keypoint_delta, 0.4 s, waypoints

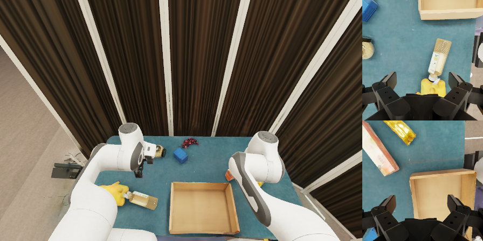R 309 803 355, -2 100 -2, -10 -2 -99, 85. L -202 804 401, 0 100 -1, -4 -1 -100, 85. Camera 1120, 0 73 68, 100 0 0

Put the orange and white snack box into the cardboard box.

R522523529493500502509501501
